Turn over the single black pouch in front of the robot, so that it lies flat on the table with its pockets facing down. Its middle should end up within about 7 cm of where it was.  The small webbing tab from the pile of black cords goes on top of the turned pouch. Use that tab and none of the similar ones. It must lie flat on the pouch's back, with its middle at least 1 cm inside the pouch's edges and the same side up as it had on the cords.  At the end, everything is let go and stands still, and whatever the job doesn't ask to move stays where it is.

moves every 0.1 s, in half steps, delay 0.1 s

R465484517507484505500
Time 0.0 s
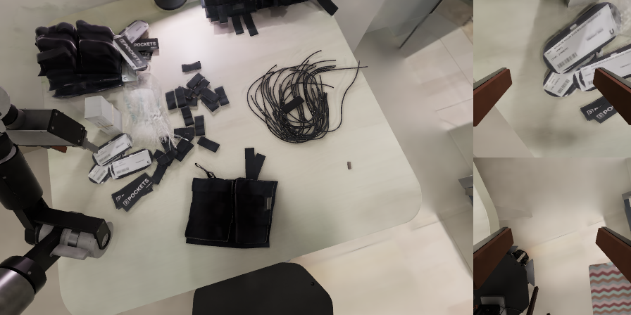C574 R627644270497597523600504495074e652644221 L396641296502600498600498497074e392635249

R431468534514466509500
R424466537514462509500
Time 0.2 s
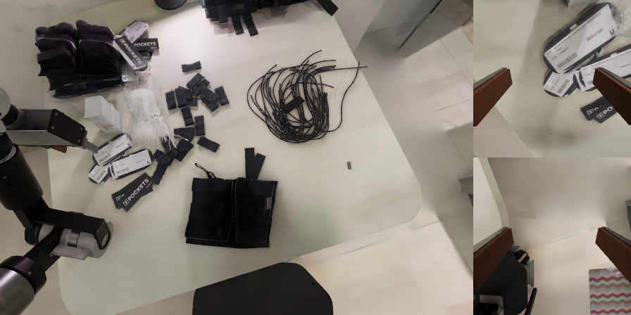C574 R620641273490596527599508509074e650643224 L396641296502600498600498497074e392635249

R424466535514464509500
R423468525512466511500e480488526
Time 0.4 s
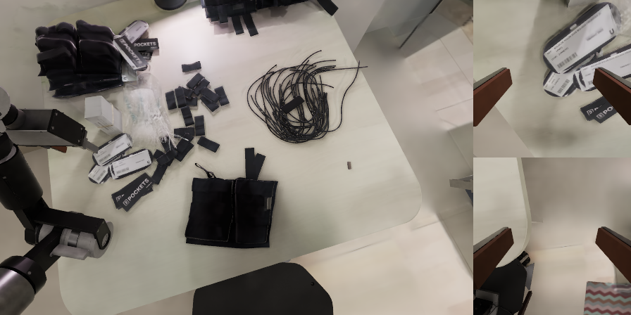C574 R611637277483594530597510523074e647642227 L396641296502600498600498497074e392635249

R422472517511468509500e480490523
R420476509512468508500
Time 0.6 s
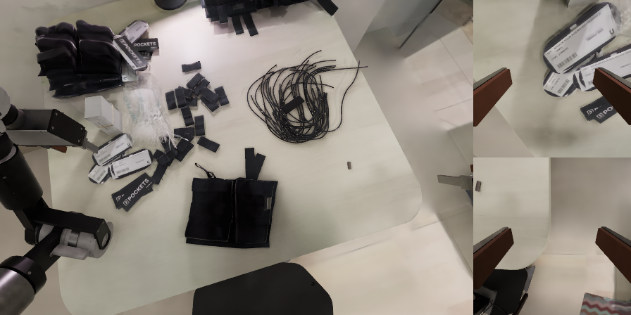C574 R603634279475592532593513535074e644641230 L396641296502600498600498497074e392635249

R414480498514468509500
R406484487512468508500
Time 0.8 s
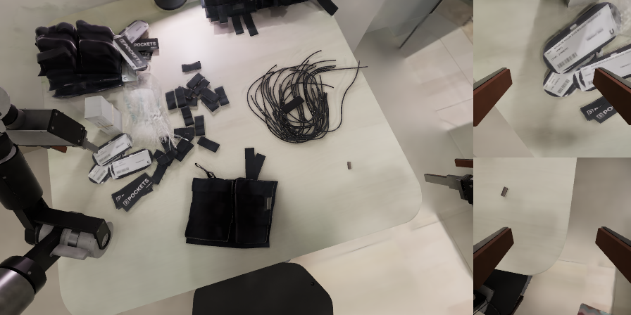C574 R593632280468589533587514547074e640642231 L396641296502600498600498497074e392635249

R402486479511468509500
R401486472511470509500
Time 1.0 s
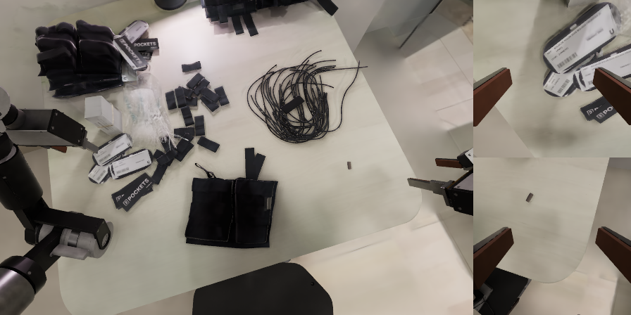C574 R582630277461586532580514558074e634643231 L396641296502600498600498497074e392635249

R402490466511470506500
R403492465511470506500
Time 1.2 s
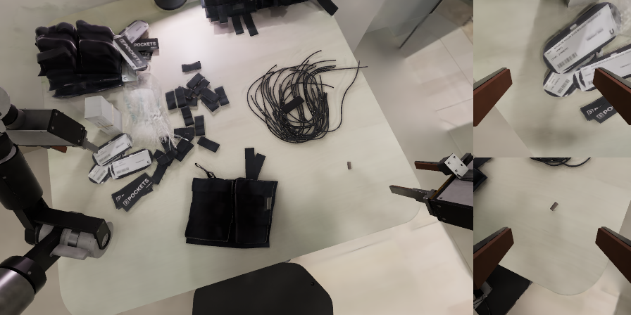C574 R571629274455584531572514568074e629644231 L396641296502600498600498497074e392635249

R406492465509472508500
R404490467509472508500
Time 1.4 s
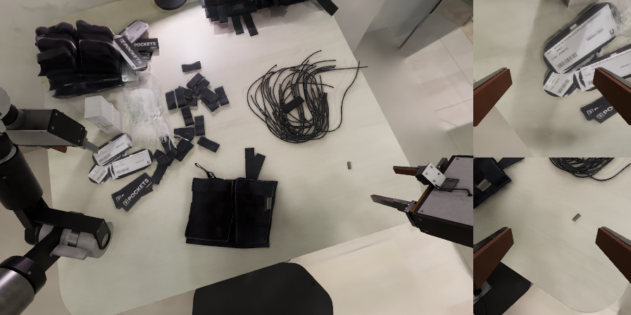C574 R561628270449581529564513576074e623645231 L396641296502600498600498497074e392635249

R404490467509472508500
R406492465511472509500
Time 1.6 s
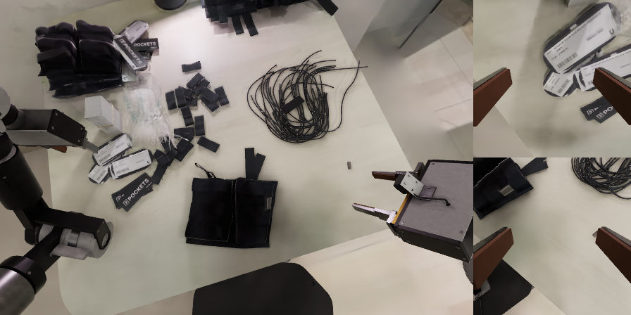C574 R550627267444578527555512583074e618646230 L396641296502600498600498497074e392635249

R406492465512472508500
R406492465511472506500
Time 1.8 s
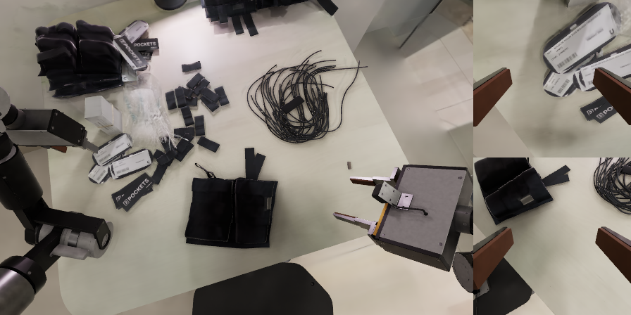C574 R540626263438575524545509589074e613647229 L396641296502600498600498497074e392635249

R405492464509472508500
R405492464509472508500
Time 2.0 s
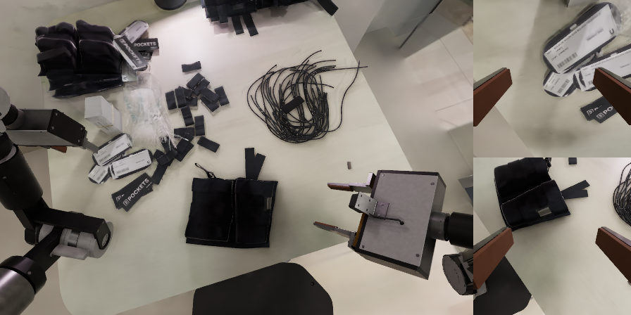C574 R529625259434572520535507593074e608647228 L396641296502600498600498497074e392635249

R406492465511472506500
R407490464511472506500
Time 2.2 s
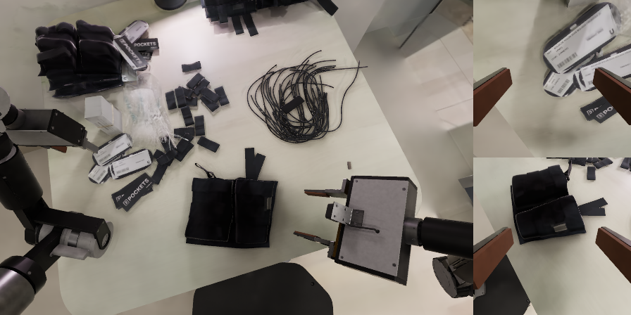C574 R518624255430569516525503597074e603647227 L396641296502600498600498497074e392635249

R407490464509472508500
R448496479504484505500
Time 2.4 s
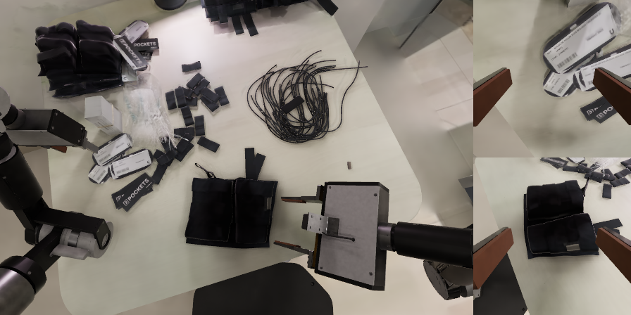C574 R508623252426567510514500599074e599647227 L396641296502600498600498497074e392635249

R490500495e502496506
Re508496509
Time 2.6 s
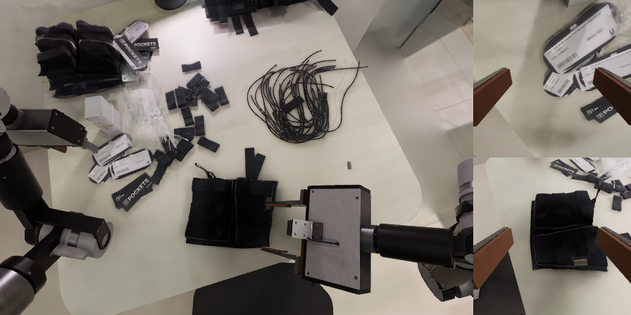C574 R506623251426566509513500599074e598646227 L396641296502600498600498497074e392635249

hold
hold
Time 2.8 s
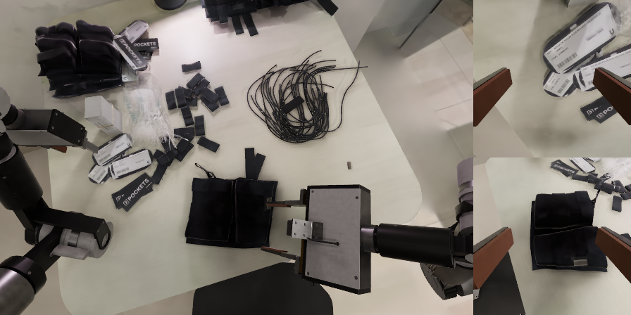C574 R507623251426566509513500599074e599646227 L396641296502600498600498497074e392635249

hold
R469524514501502504500
R440550526502506511500
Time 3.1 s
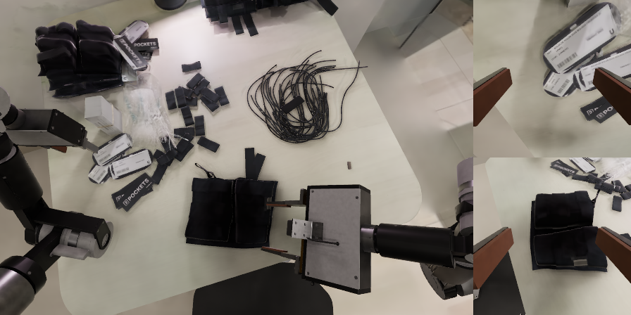C574 R503624253425565511514500599074e599648225 L396641296502600498600498497074e392635249

R436560524502506511500
R437560526502506511500
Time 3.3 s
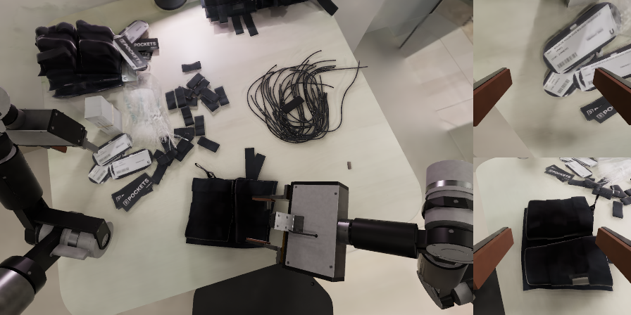C574 R496631256422561513516499599074e598651219 L396641296502600498600498497074e392635249

R442558524501506513500
R445556522501504510500e504518468
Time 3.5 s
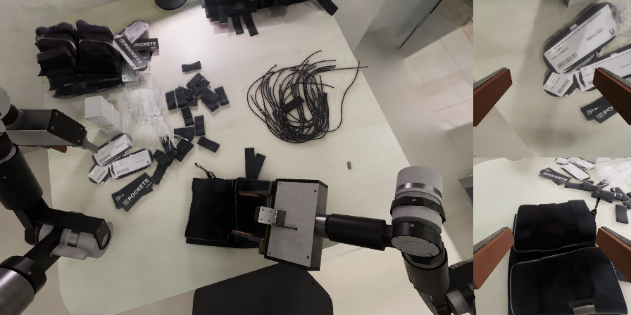C574 R489637259419556516519499598074e598654214 L396641296502600498600498497074e392635249

R467550510e511512482
R491544502
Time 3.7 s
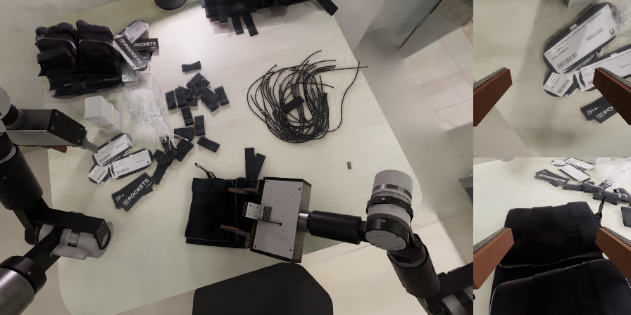C574 R485642261418555517520500598074e599656212 L396641296502600498600498497074e392635249

R497524500
R499506498
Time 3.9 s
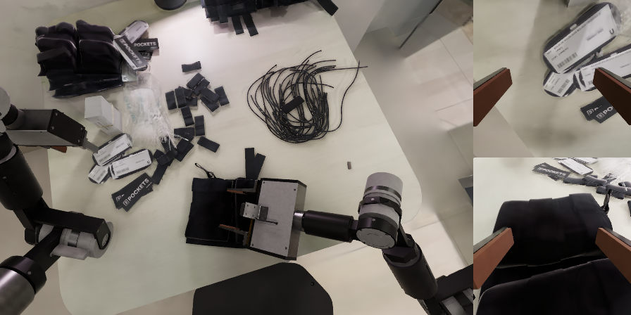C574 R485645261418555517520500598074e600657211 L396641296502600498600498497074e392635249

hold
hold
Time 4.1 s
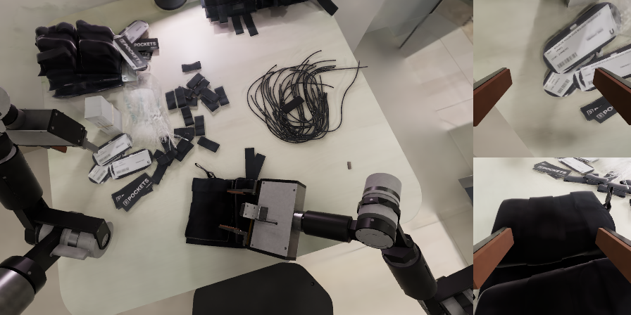C574 R485645261418555517519500598074e600657210 L396641296502600498600498497074e392635249

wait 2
R500502500
R500504500
R503506500
R503506500
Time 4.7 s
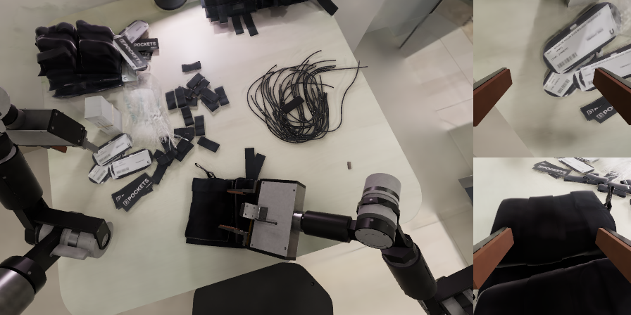C574 R485646261418555517519500598074e600657210 L396641296502600498600498497074e392635249

R500506500
hold
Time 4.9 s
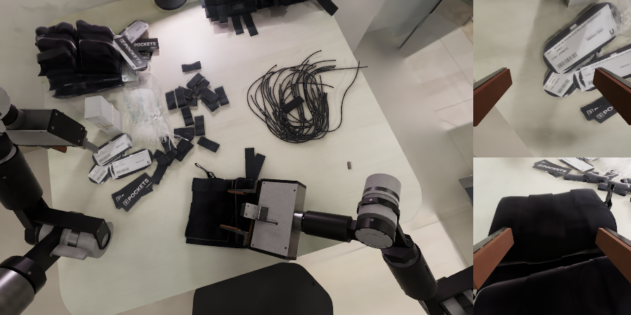C574 R485646261418555517519500598074e600657210 L396641296502600498600498497074e392635249

hold
R500504500e512500505
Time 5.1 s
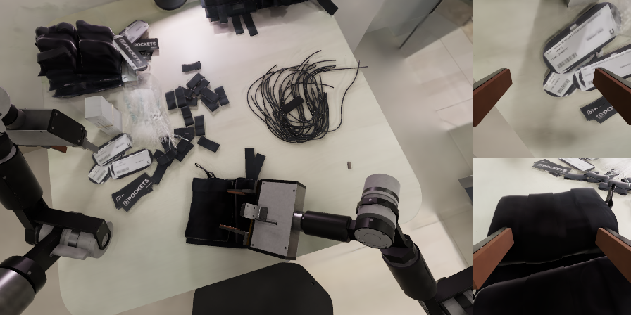C574 R485646261418555516519500598074e601657210 L396641296502600498600498497074e392635249

R500506500e514500504
R501506502
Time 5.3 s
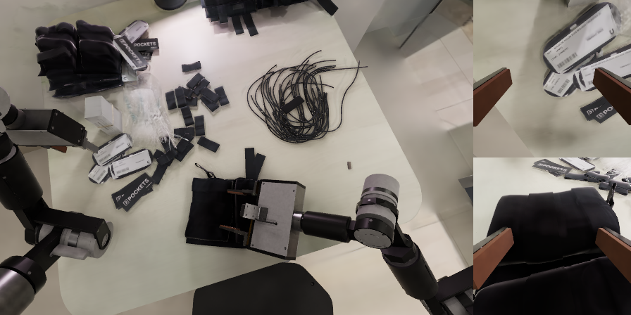C574 R485647261418555516519499598074e601657210 L396641296502600498600498497074e392635249

R500506500
hold
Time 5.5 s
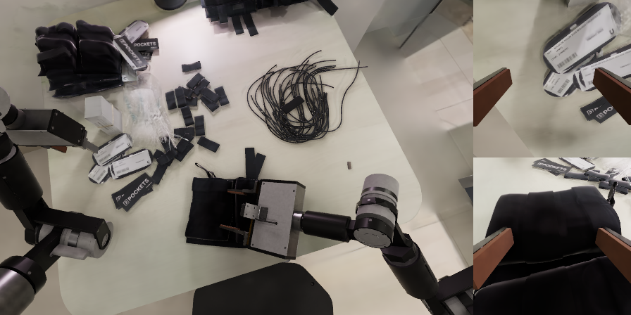C574 R485647261418555517519500598074e602657210 L396641296502600498600498497074e392635249

R500500500
hold
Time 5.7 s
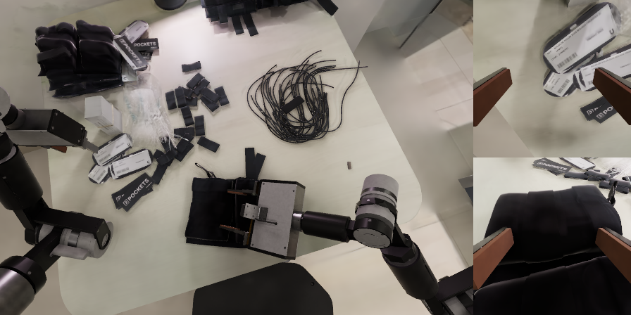C574 R485648261418555517519500598074e602657210 L396641296502600498600498497074e392635249

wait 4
R500502500
R506502476500488500500
R512500455500476500500
R515500453500474500500
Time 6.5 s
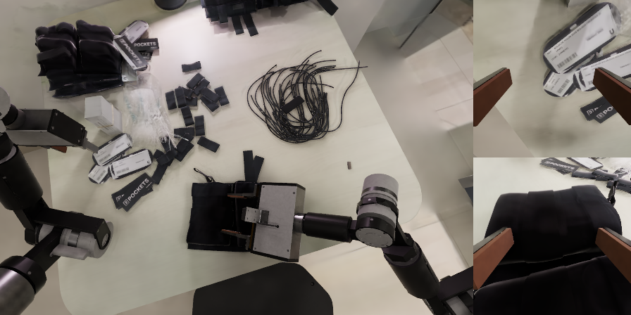C574 R486648256417555509510500599074e604657211 L396641296502600498600498497074e392635249

R516502451500474500500
R515502450500474500500
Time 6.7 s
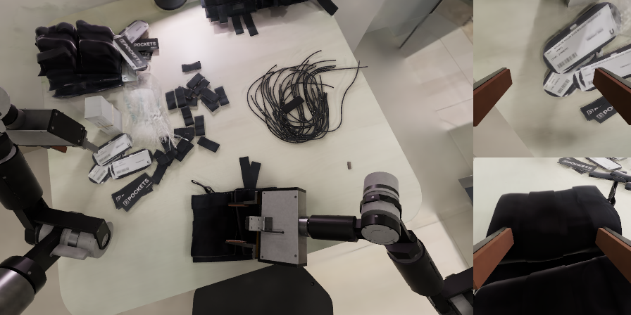C574 R488648250416555500500500600074e606657212 L396641296502600498600498497074e392635249

R515502453500474500500
R515500453500474500500
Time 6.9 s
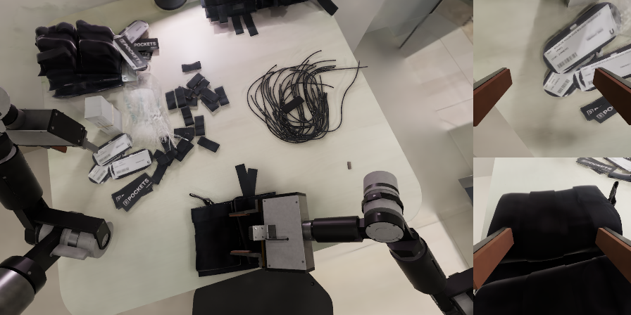C574 R489648244417555491489500599074e607657213 L396641296502600498600498497074e392635249

R513500451500476500500
R513500451500476500500
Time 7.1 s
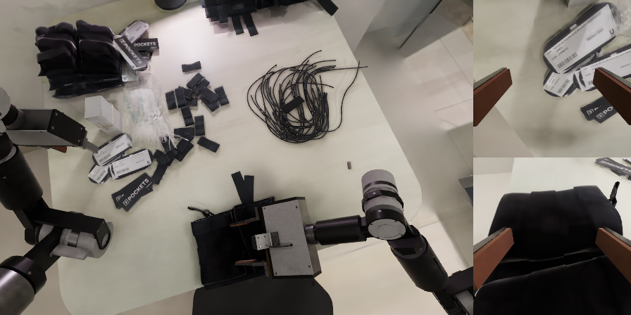C574 R491648239418555483480500598074e608656214 L396641296502600498600498497074e392635249

R516502451500474500500
R509502474501486502500
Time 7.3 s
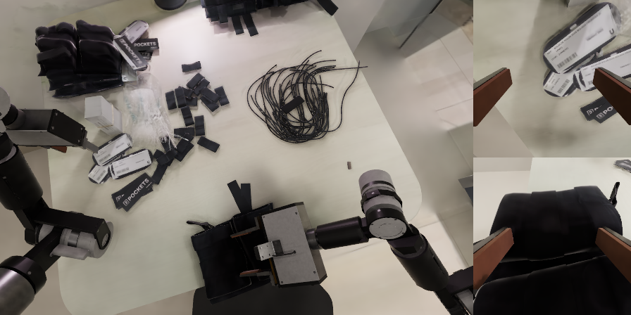C574 R493648233420555475470500595074e609656214 L396641296502600498600498497074e392635249

R502500496
hold
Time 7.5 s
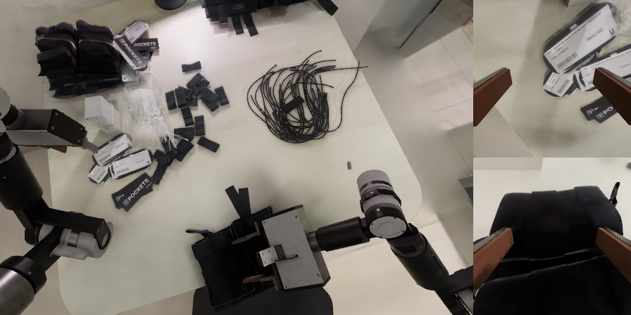C574 R493648232420554474469500595074e609656214 L396641296502600498600498497074e392635249

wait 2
R505476482
R511454464
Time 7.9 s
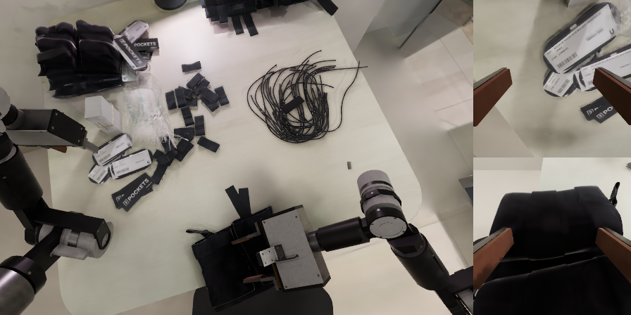C574 R494646231420555474469500595074e609656214 L396641296502600498600498497074e392635249

R514460456491508505500
R518470450481514509500
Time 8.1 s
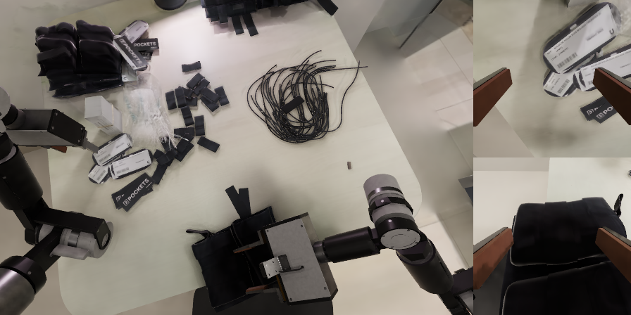C574 R495641226419553475471502596074e610657212 L396641296502600498600498497074e392635249

R521478448466524516500
R521484445459534523500
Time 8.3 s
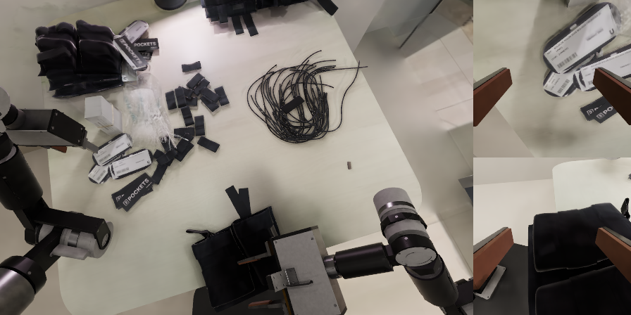C574 R497638220414544476479512597074e612662201 L396641296502600498600498497074e392635249

R524490445456534523500
R522490449456532523500
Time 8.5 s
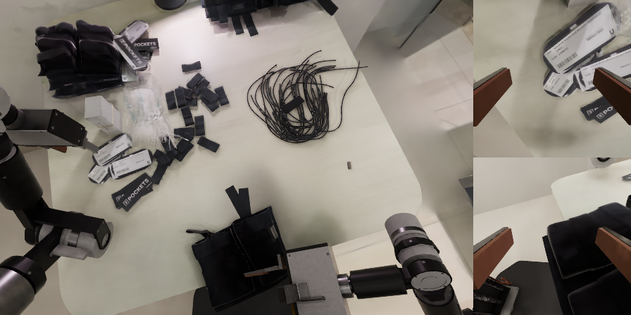C574 R499636214407533482491527596074e616666184 L396641296502600498600498497074e392635249

R520494450457534521500
R520498453457534521500e511488299
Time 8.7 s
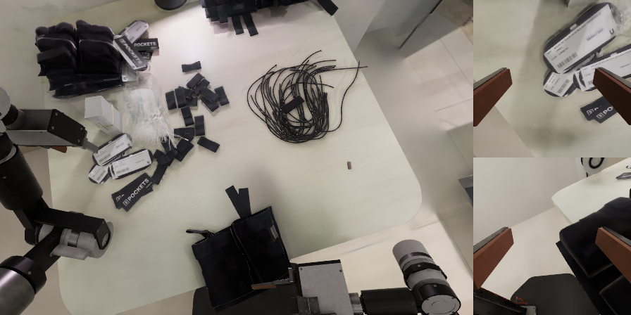C574 R501635209403522490500541591074e618667164 L396641296502600498600498497074e392635249

R517502461456534523500e501468300
R514506467456534523500
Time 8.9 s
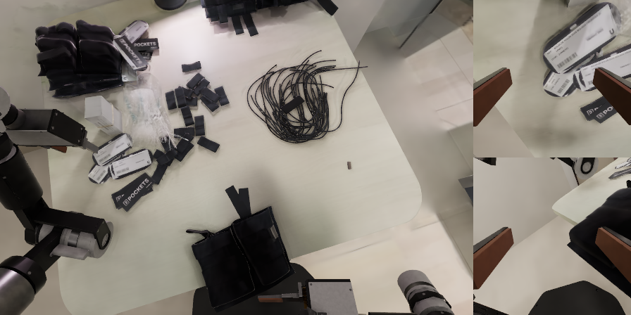C574 R503635205401512501508556582074e619664143 L396641296502600498600498497074e392635249

R510514472457534521500
R508518479457534521500
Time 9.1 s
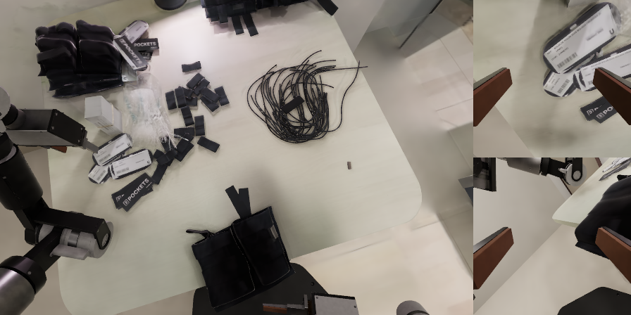C574 R504636203401504513513569571074e619657124 L396641296502600498600498497074e392635249

R507524486460532521495
R502526493460532521495
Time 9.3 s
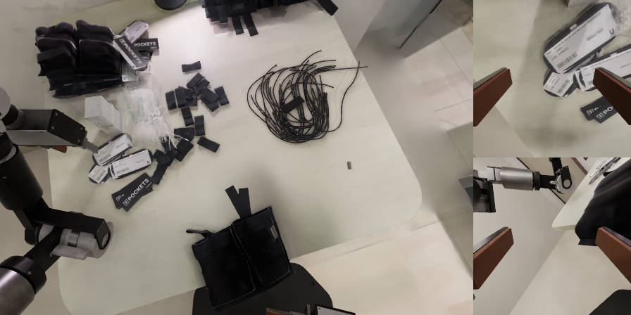C574 R505638202403499526515580558071e617649109 L396641296502600498600498497074e392635249

R498534501460534521495e444416403
R498540507460534521500e430416417
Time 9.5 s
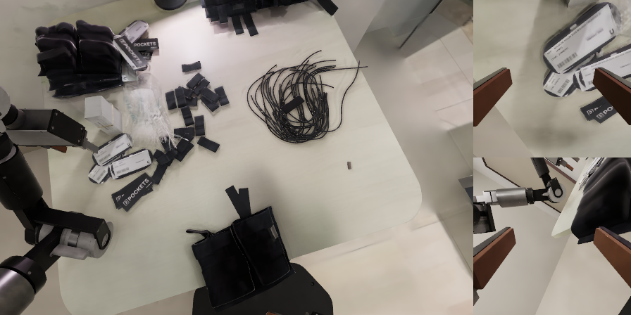C574 R505642203408496539514589543068e612640098 L396641296502600498600498497074e392635249

R496540514459534523495
R495542515460534521500
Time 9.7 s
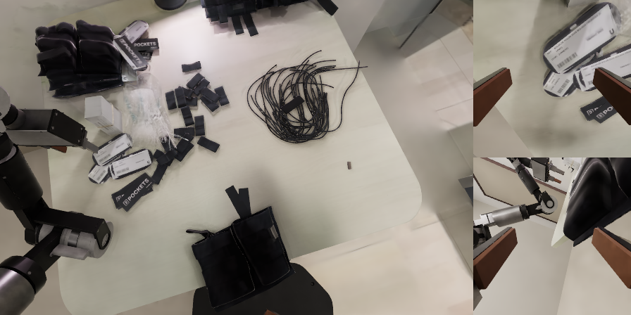C574 R505646204414495552511596527065e604631091 L396641296502600498600498497074e392635249

R496542517460536521500
R495542518460536521500
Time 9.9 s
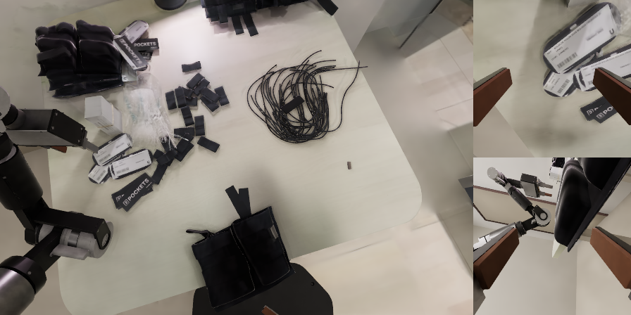C574 R505651206423497564505599511064e594623087 L396641296502600498600498497074e392635249

R495524510476520513500
R498504501495504504500
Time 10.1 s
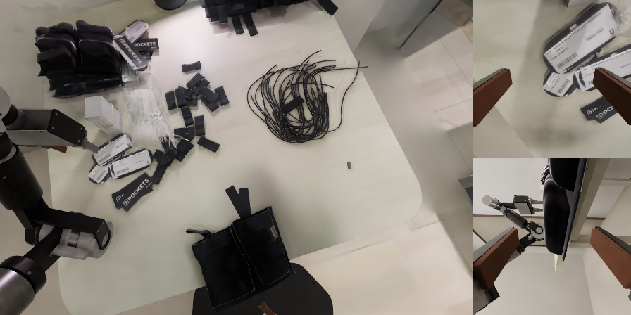C574 R504654207429500570500600500064e587617085 L396641296502600498600498497074e392635249

hold
hold
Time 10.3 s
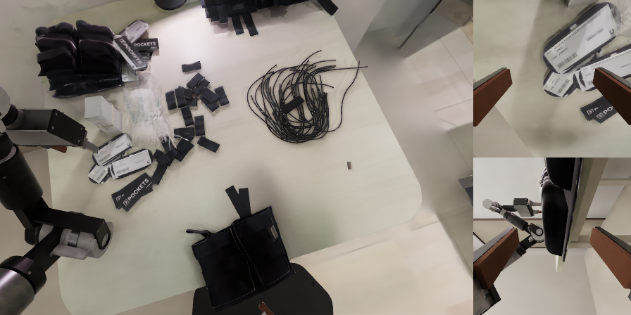C574 R504654207429499570500600501064e586617085 L396641296502600498600498497074e392635249

hold
R487502519499502498495
R473502539499502498495
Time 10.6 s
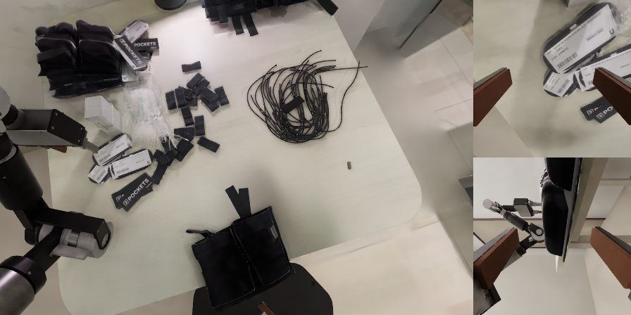C574 R503655209429500571501600500061e585618086 L396641296502600498600498497074e392635249

R469498546500502500495
R469498543
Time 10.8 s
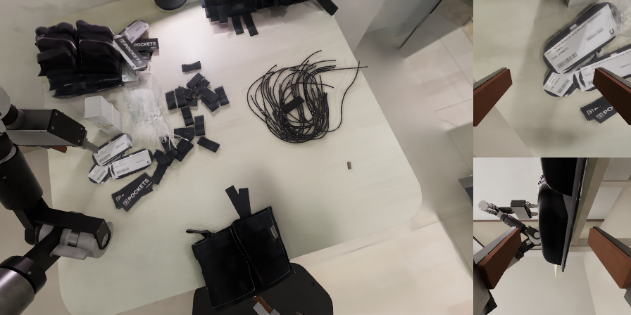C574 R500655214430501571501600500058e582620089 L396641296502600498600498497074e392635249

R476498534500502503495e505540527
R483498526500502503495e517542522
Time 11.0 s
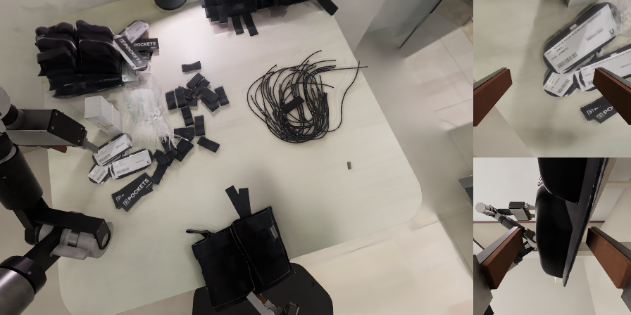C574 R497655218431500572500600499055e582624092 L396641296502600498600498497074e392635249

R488498511502498499495
R497498503502498499495
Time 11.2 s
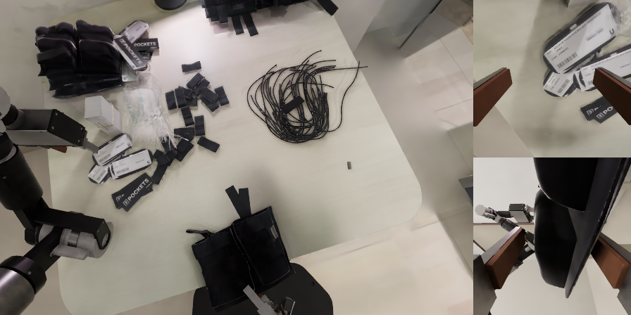C574 R496655220430500572501600500051e583627094 L396641296502600498600498497074e392635249

R500498500500500500495
R500500500498500501495
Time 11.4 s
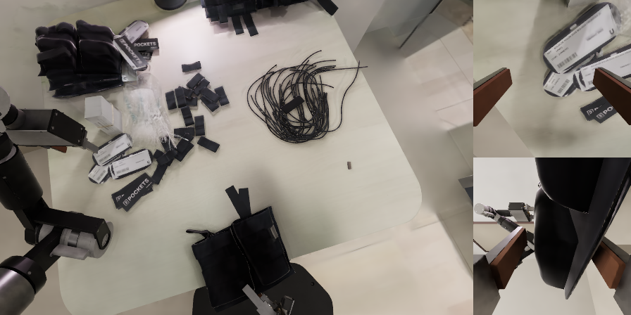C574 R496655220430501572501600500048e584628094 L396641296502600498600498497074e392635249

R500500500498500501495
R500500500500500500495
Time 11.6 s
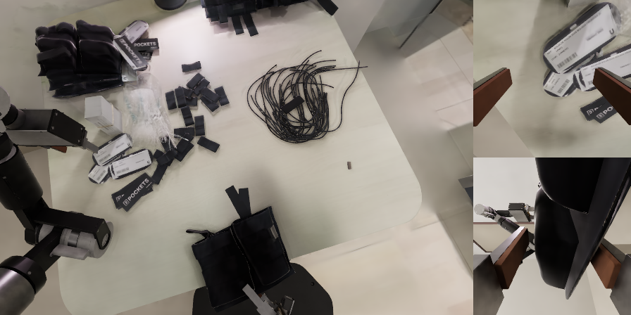C574 R496655220430501572500600500044e584628094 L396641296502600498600498497074e392635249

R500500500500500500495
R500500500500500500495
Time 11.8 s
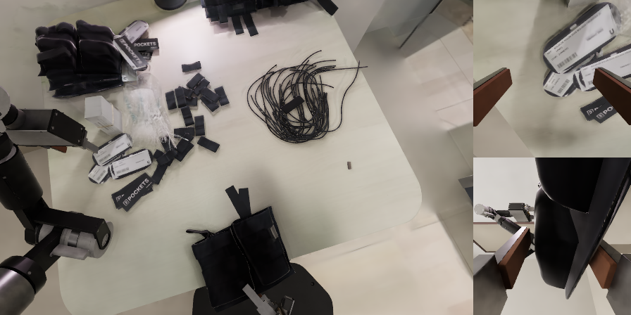C574 R496655220430500572500600500041e584628094 L396641296502600498600498497074e392635249

R500500500500500500495
R500500500500500500495
